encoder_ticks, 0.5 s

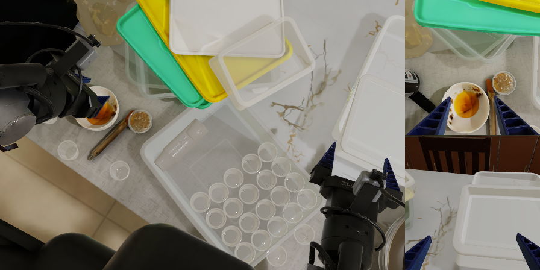R joints 9 -19 5 -134 -10 41 -81, 443 -220 165, 95 14 -28, 14 -99 -1, 103. L joints -1 41 25 -139 56 99 85, 333 313 162, 52 -17 -83, -29 -96 1, 55. Camera 147 -19 1065, 21 10 -97, 44 -90 0
2155,1833,2106,525,1935,2514,1128,103,2041,2510,2334,466,2685,3177,3019,55

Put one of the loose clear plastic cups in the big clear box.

2155,1833,2106,525,1935,2514,1128,103,2270,2525,2410,625,2783,2988,3299,54
